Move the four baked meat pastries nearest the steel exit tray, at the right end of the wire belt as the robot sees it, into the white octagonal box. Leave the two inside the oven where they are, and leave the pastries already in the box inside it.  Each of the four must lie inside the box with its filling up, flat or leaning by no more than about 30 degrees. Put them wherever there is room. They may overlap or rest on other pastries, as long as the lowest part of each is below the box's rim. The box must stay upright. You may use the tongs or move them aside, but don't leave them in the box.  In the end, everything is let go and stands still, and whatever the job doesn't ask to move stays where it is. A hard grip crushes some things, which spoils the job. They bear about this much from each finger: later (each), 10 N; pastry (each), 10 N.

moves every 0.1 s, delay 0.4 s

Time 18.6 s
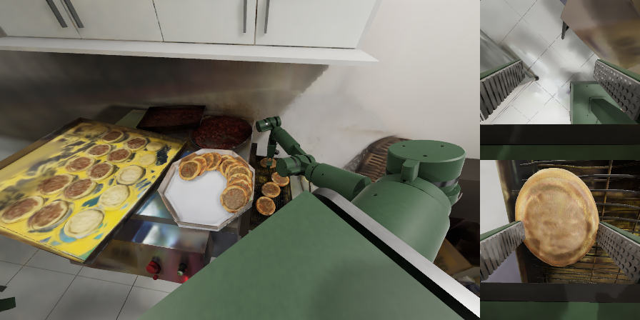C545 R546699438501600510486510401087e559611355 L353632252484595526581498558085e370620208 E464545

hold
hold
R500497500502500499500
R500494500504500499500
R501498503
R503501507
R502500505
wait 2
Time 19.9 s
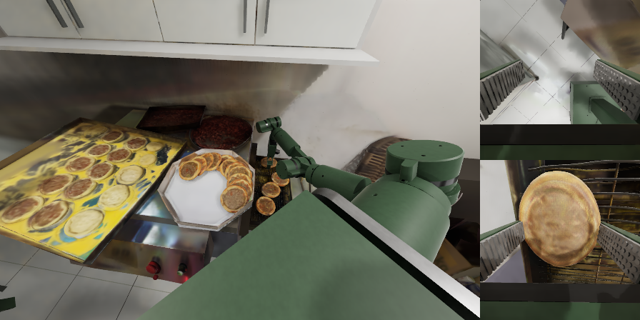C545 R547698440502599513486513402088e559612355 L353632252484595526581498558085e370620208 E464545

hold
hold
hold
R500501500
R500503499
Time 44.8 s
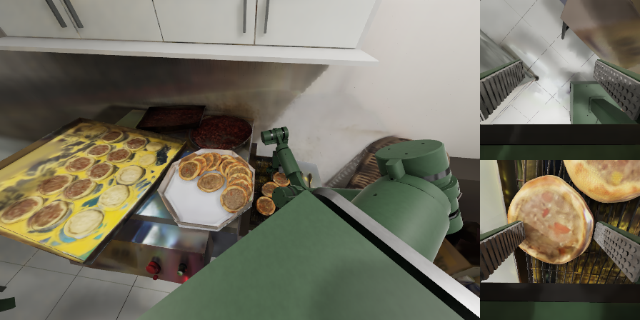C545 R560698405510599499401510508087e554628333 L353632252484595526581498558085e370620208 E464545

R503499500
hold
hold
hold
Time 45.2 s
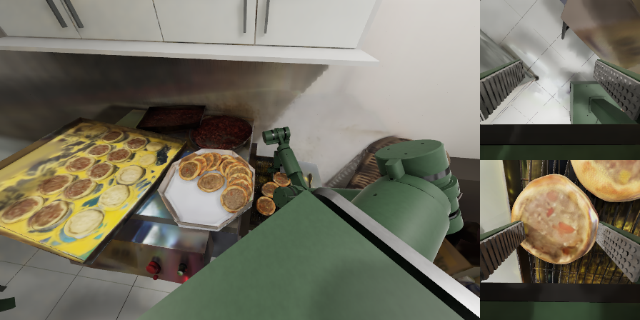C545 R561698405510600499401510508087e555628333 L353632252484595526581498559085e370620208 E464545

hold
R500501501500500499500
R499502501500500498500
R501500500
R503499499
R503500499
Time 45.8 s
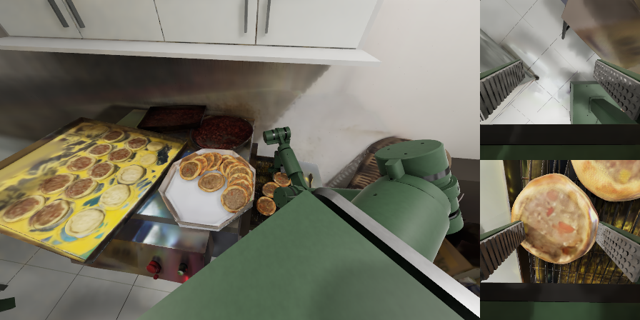C545 R561698405511599499401511508087e555629333 L353632252484595526581498558085e370620208 E464545

R503500500
R501499500500500502500
R500498500500501504500
R500496500500501506500
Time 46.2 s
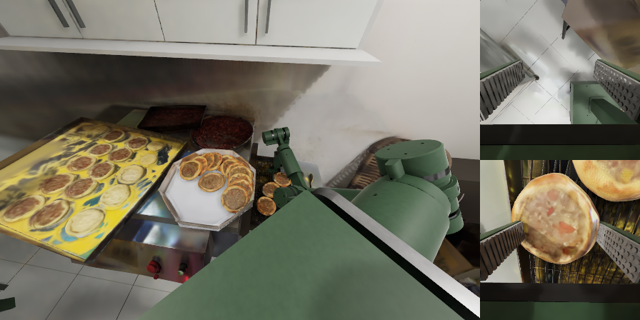C545 R562698405512599499401512508087e555629333 L353632252484595526581498559085e370620208 E464545

R501495500501500508500
R501495501501500506500
R501495500500500504500
R501497500
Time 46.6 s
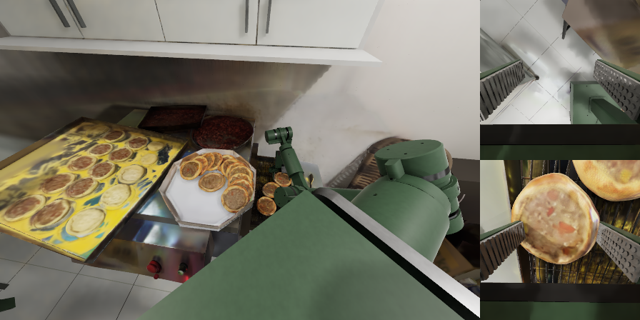C545 R562698405506600499401506508087e556629333 L353632252484595526581498558085e370620208 E464545

hold
hold
hold
R501495500500500495500
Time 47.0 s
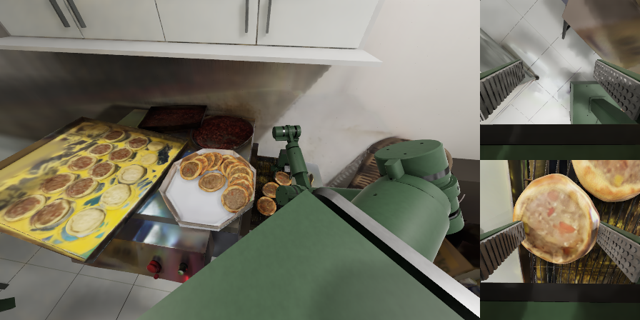C545 R562696405498600500400498508087e557629333 L353632252484595526581498558085e370620208 E464545

R502491500500500490500
R503488500499500486500
R503486500498500483500
R503484501499500482500
R504482500499500482500
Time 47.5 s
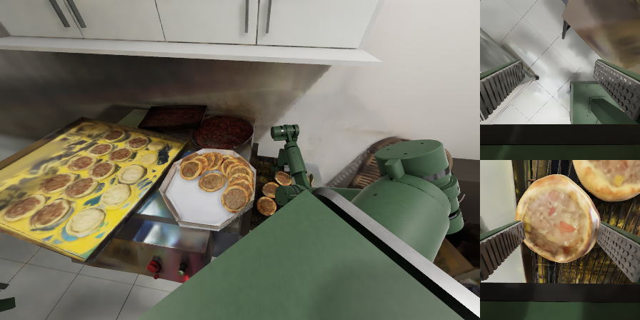C545 R563694405506600500401506508087e556628334 L353632252484595526581498558085e370620208 E464545

R505480502496494482500
R506479505494489483500
R508481505493487486500
R509483505491487489500
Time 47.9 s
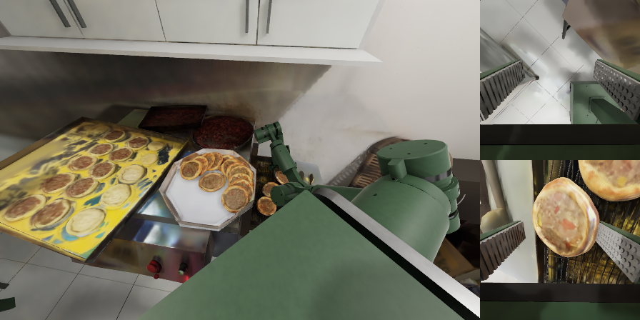C545 R565687404533594497406533508087e551624337 L353632252484595526581498558085e370620208 E464545

R508487496505509492500
R507490486521530494500
R506495492509513498500
R506498502495493501500
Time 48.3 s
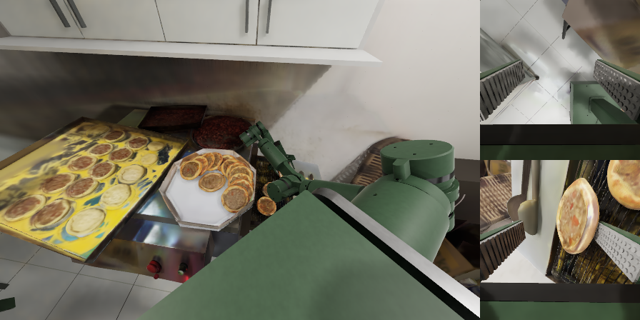C545 R569679406554584495417553485087e548620340 L353632252484595526581498558085e370620208 E464545

R504499502496495500500
hold
hold
hold
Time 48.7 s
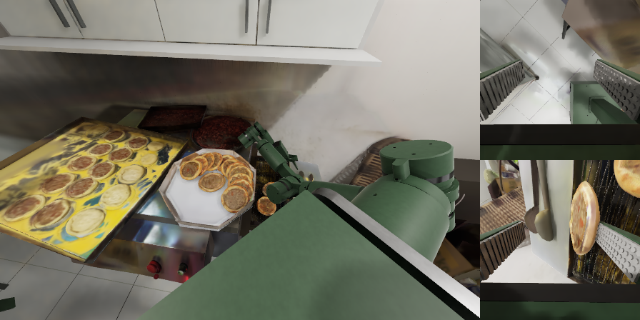C545 R572676404557582496418557508087e547620339 L353632252484595526581498558085e370620208 E464545

R496500501500500501479
R493500501500500501479
R493501500500500501466
R494503500500500501484
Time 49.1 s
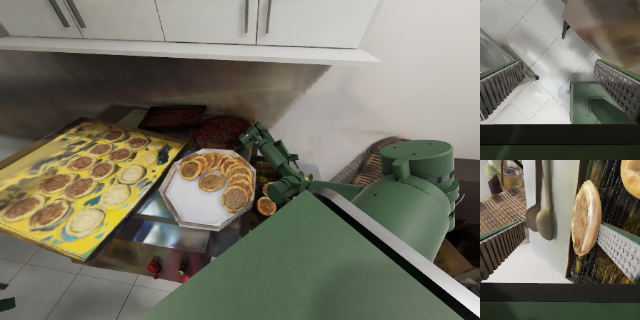C545 R572676403557582495419558507087e548620340 L353632252484595526581498558085e370620208 E464545

R496505500500500501471
R497507500500500501483
R499510499500500501480
R500511499500500501495
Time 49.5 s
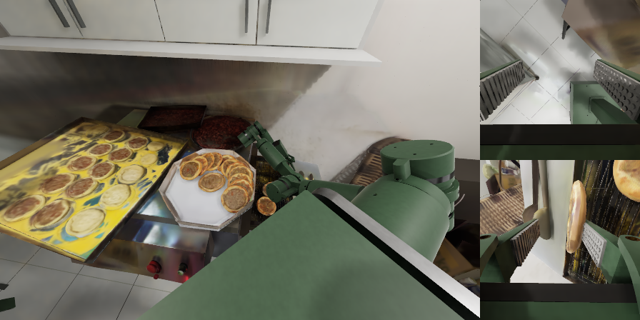C545 R569677404556583495418556507042e547620340 L353632252484595526581498558085e370620208 E464545

R500508499
R500505499
R500502500
hold
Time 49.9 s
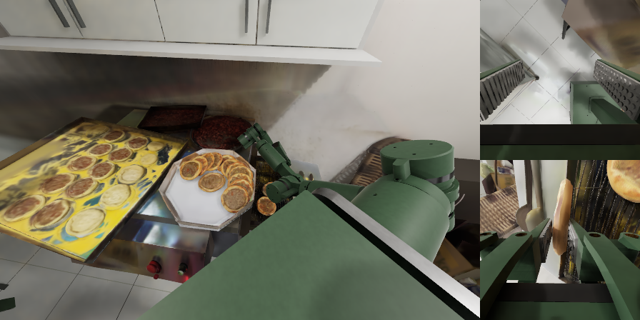C545 R569681404555584496417555507016e547620339 L353632252484595526581498558085e370620208 E464545

R499499500500500500493
R498498500500500500493
R499498500
hold
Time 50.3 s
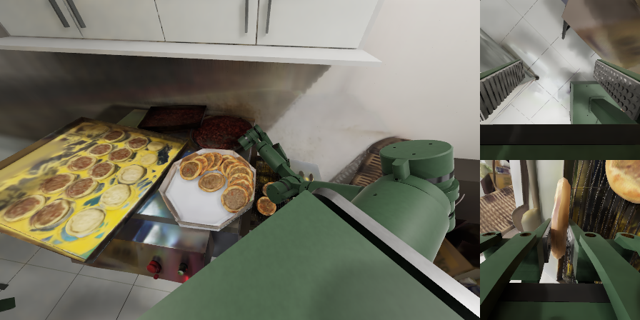C545 R569682404555584495417555507016e547621339 L353632252484595526581498558085e370620208 E464545

hold
hold
R498496500
R496491500
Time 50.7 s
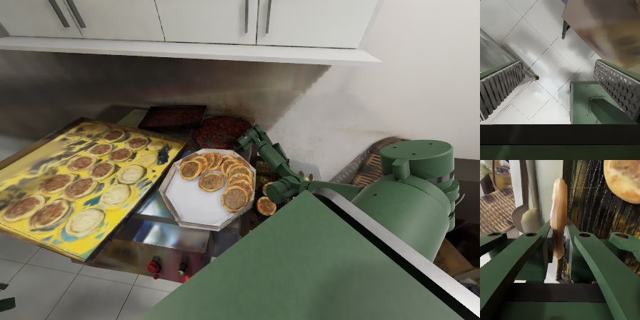C545 R568682404555584495417555507010e547620339 L353632252484595526581498558085e370620208 E464545

R492480500500496500500
R489471501500492500500
R489459500501484500500
R489448499501476499500
R490442498501468498500
R492437497501462498500
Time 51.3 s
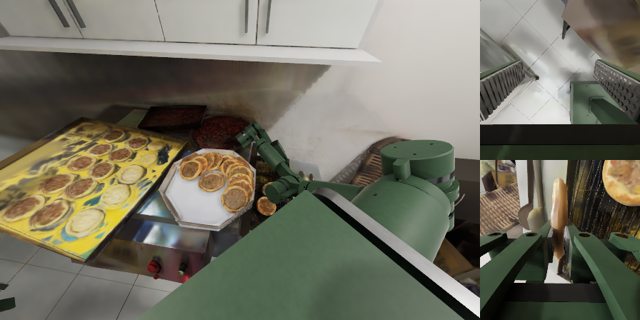C545 R565673404555583498417555502009e546620338 L353632252484595526581498558085e370620208 E464545

R487440495502461498500
R482443495504461498500
R472448492505462498500
R462453490505464498500
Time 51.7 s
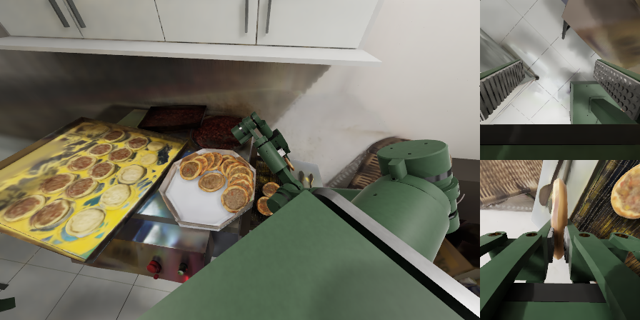C545 R561647403551582526427557463009e546623334 L353632252484595526581498558085e370620208 E464545

R453459488506465498500
R447462487508466498500
R445467483507468498500
R444470480505470499500e473489489
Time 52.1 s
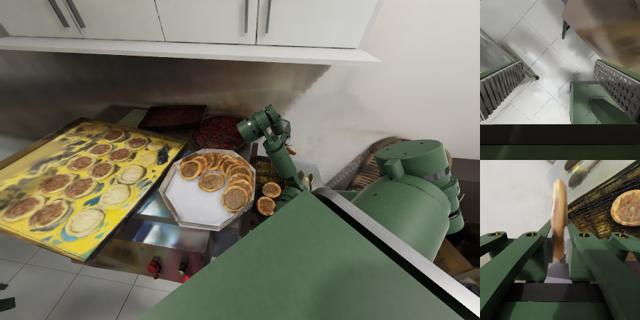C545 R549624399529578555462562432009e548623334 L353632252484595526581498558085e370620208 E464545

R444478476504475499500e470491481
R444485471503479500500
R444491466501482500500
R444496463501485500500
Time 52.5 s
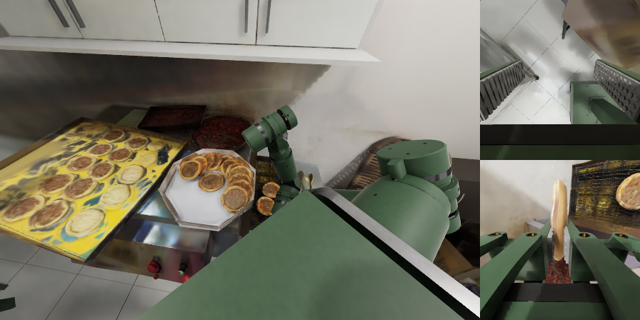C545 R525609391499571570501570429009e540619332 L353632252484595526581498558085e370620208 E464545

R444500463500487500500
R445502463499488500500
R447504466499489499500
R448506468499490499500
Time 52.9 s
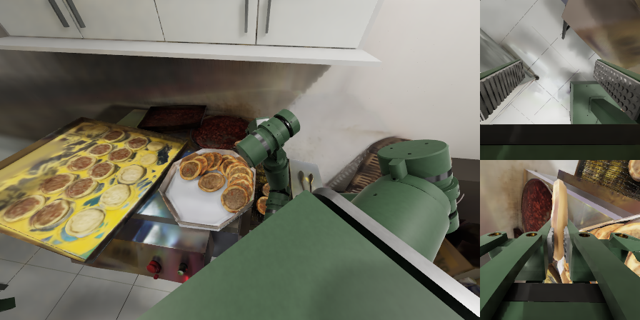C545 R499604377479569569520572434009e530616323 L353632252484595526581498558085e370620208 E464545

R449508470499491499500
R450511471498492499500
R451511472498493499500e494494496
R452511473498493499500e493492503
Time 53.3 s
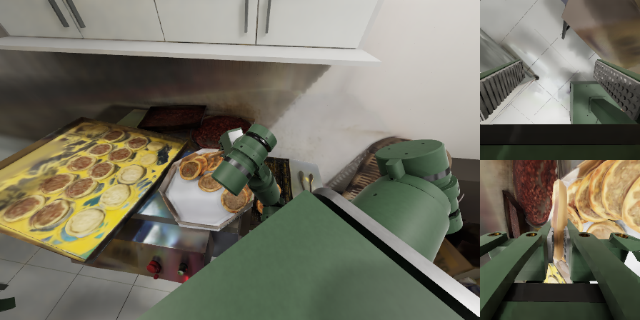C545 R475606362468570564531572438009e524615312 L353632252484595526581498558085e370620208 E464545

R460508479499493499500
R466507482499495499500
R477505487499497500500
R487503492500498500500e498494514
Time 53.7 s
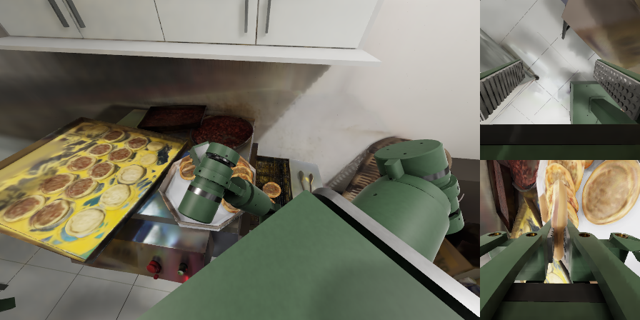C545 R453611349461572558540569440009e521613306 L353632252484595526581498558085e370620208 E464545

R493501496e499495516
R499499502
hold
hold
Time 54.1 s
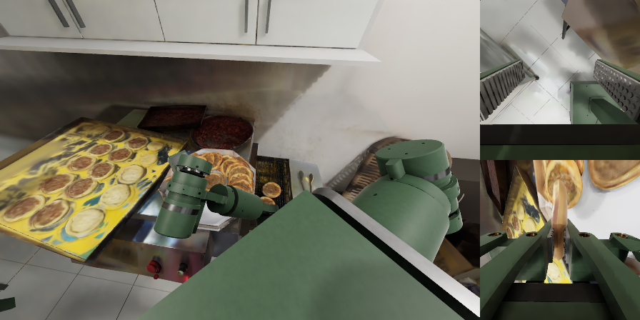C545 R442613343458573554544568441009e519611305 L353632252484595526581498558085e370620208 E464545

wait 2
R500504500
R500508500
R500516500499500499500
R500522500e510507513
R501518500499500499500e509505516
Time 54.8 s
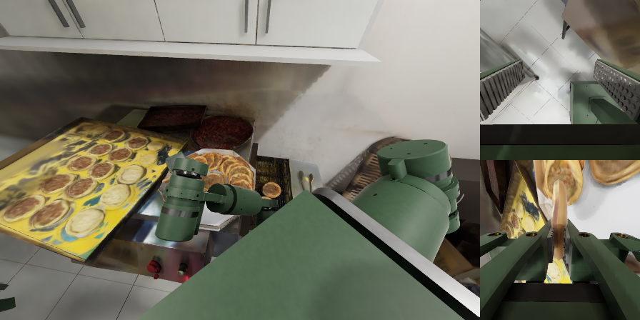C545 R441614343458573555544569442009e519611309 L353632252484595526581498558085e370620208 E464545

R501511502
R500506500500500500517
R501504499500500500517
R504508495498500499529e503500507
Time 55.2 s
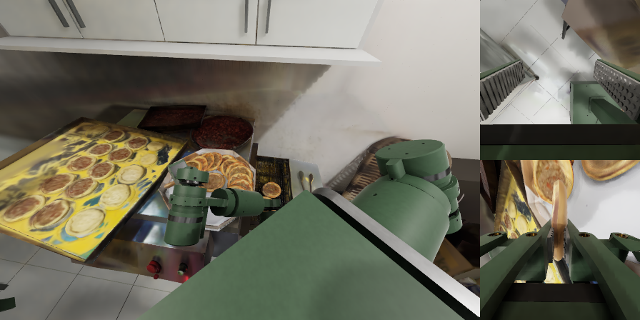C545 R442621343459574553545567441009e522613311 L353632252484595526581498558085e370620208 E464545

R506512492496500498519e503500507
R508513491496500497528
R509515489495500496519
R508513488494500496526
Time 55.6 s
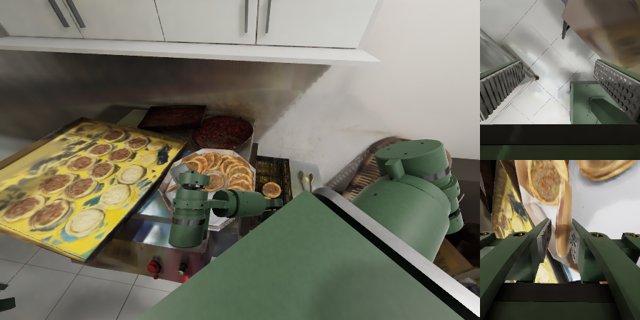C545 R442625342460575552545566440030e524615312 L353632252484595526581498558085e370620208 E464545

R508510489495500496517
R502491496497500498524e491488509
R497473503499500499516e485478515
R497481505501500500511
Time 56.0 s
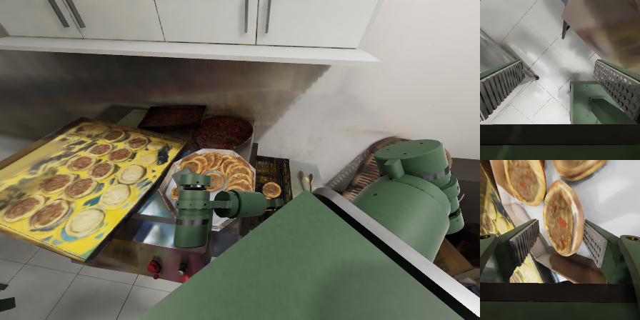C545 R446630337464581546549559435061e523614313 L353632252484595526581498558085e370620208 E464545

R498495501
R500500500
hold
R498494502501500501500
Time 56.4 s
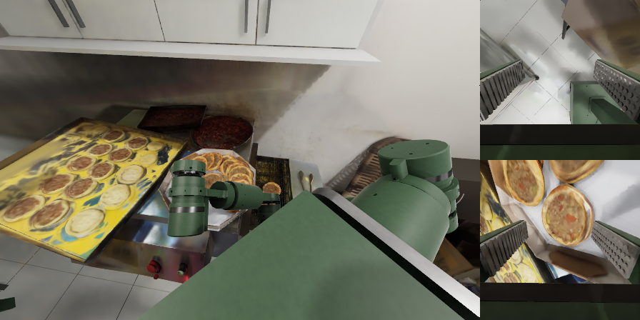C545 R446625337466583544550556434083e520610314 L353632252484595526581498558085e370620208 E464545

R495487505
R499481511502500502500
R505476516504501503500
R519479523504502502500e505496522
R531484529503502502500e512501525
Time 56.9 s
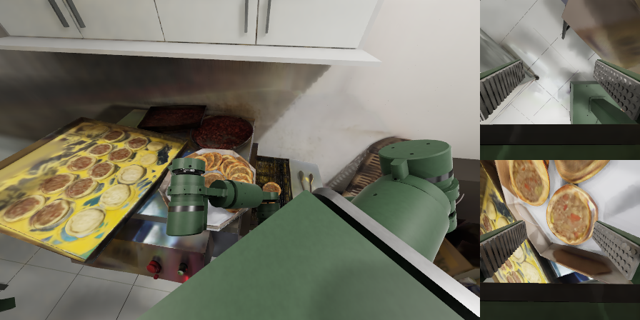C545 R445622338465582545550557434083e520609316 L353632252484595526581498558085e370620208 E464545

R543492533502503502500
R553499534501504501500
R555501534501504501500
R555500534501503501500
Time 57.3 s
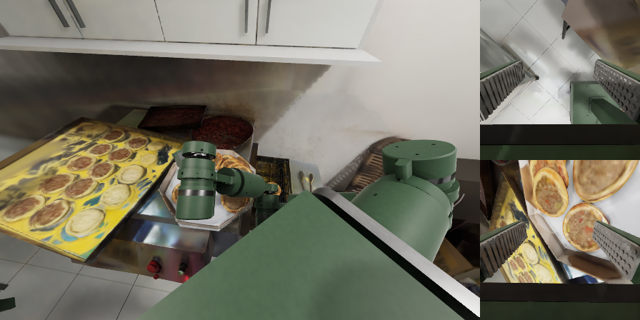C545 R453613348463578550546562437083e522608323 L353632252484595526581498558085e370620208 E464545

R556500534501503501500
R556501534501504501500e530513515
R556501534501504500500e530512513
R556501534501504500500
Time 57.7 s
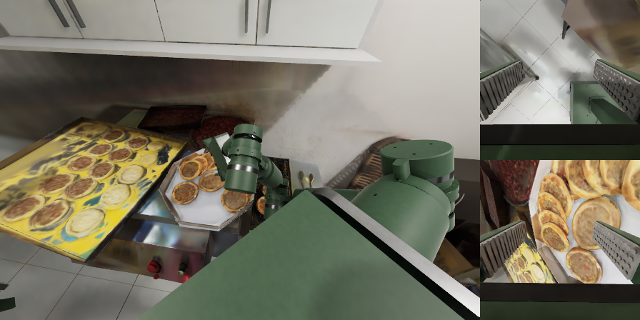C545 R477613363465577554542564435083e533613332 L353632252484595526581498558085e370620208 E464545

R556501534501504501500
R556501533501504501500
R554507524
R551514515499501499500
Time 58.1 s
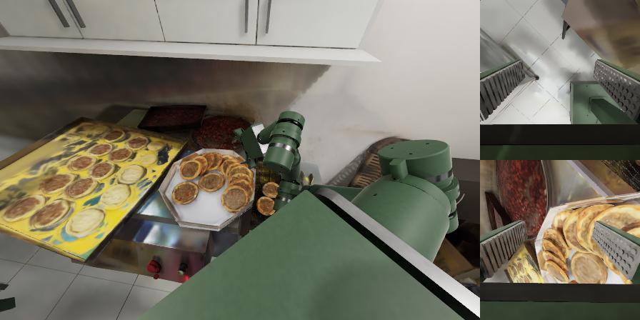C545 R502613378468576557538565434083e548618340 L353632252484595526581498558085e370620208 E464545

R547526501497498498500
R543535488496496498500
R539543479494494497500e541528457
R535548474493493496500e538526447
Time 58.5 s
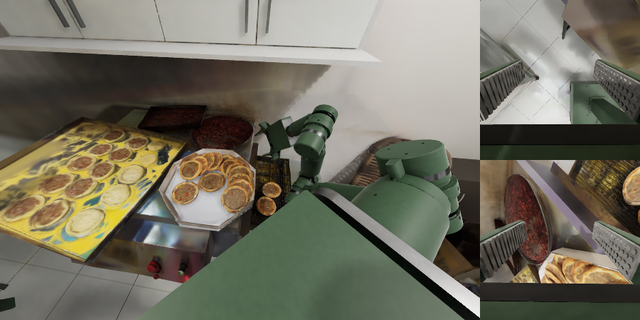C545 R526617389469576558535566433083e566624341 L353632252484595526581498558085e370620208 E464545

R525550471488490494500
R517552469484486493500
R504551471481485492500
R495553471478483490500
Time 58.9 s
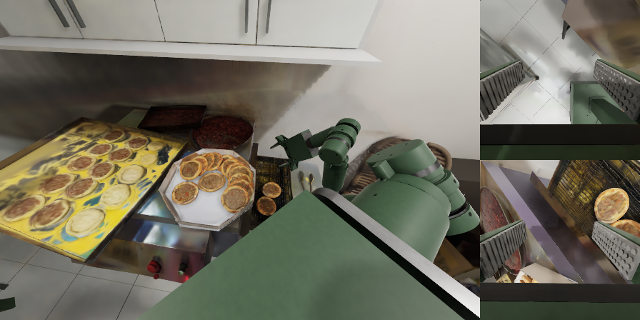C545 R543634382467581549544559432083e583634328 L353632252484595526581498558085e370620208 E464545

R486550475482485493500
R481549476487489495500
R479542479492494496500e492506480
R478535484496498498500e491506478
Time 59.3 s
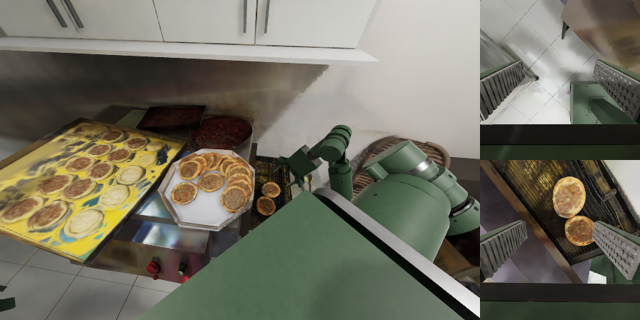C545 R545658368471595515568531433083e589638318 L353632252484595526581498558085e370620208 E464545

R483524488
R491514492
R495506497
R499501499
